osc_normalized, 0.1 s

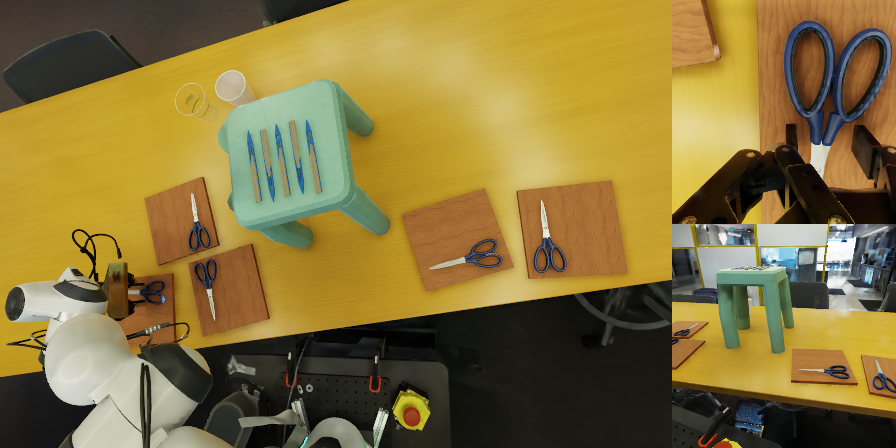R 352 604 24, 0 -2 -100, -99 -13 0, 41. Camera 452 -196 965, 11 22 -97, 3 -98 -22

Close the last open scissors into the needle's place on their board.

[-0.002, 0.000, 0.023, 0.000, 0.000, 0.000, 0.01]
